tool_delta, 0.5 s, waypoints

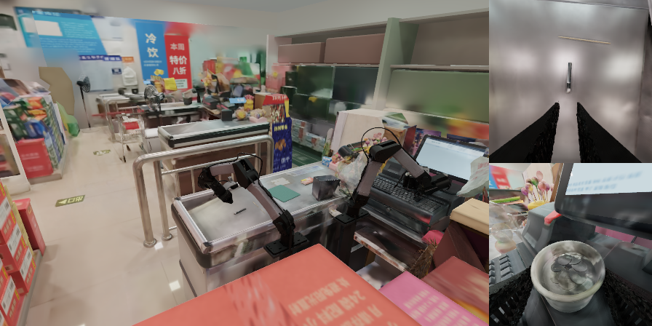R 966 635 1320, 24 16 96, 97 1 -25, 93. L -84 762 1299, 50 81 30, 54 -2 -84, 28. Camera 836, 0 37 93, 100 0 0

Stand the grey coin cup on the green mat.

R507500505498498498501 L500500500500500500501
